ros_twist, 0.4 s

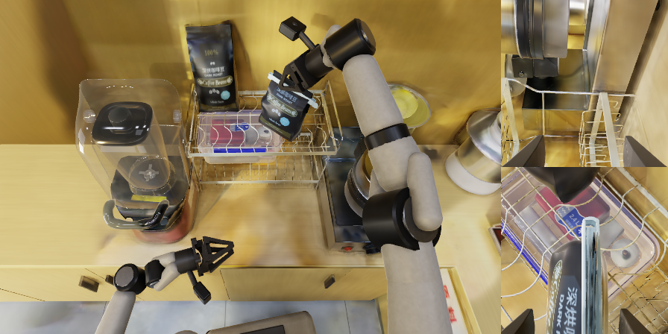R 643 -124 435, 41 45 -79, 64 -76 -10, 43. L 355 74 161, 13 -99 -9, -9 8 -99, 39. Base. Camera 115 68 916, 53 -10 -84, -18 -98 1

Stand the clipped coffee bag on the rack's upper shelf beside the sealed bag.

right_twist: {linear: {x: 0.003, y: -0.011, z: 0.004}, angular: {x: -0.03, y: -0.01, z: -0.02}}
right_gripper: {position: 0.044}
left_twist: {linear: {x: 0.000, y: 0.000, z: 0.000}, angular: {x: 0.00, y: 0.00, z: 0.00}}
left_gripper: {position: 0.040}
cmd_vel: {linear: {x: 0.000, y: 0.000}, angular: {z: 0.000}}
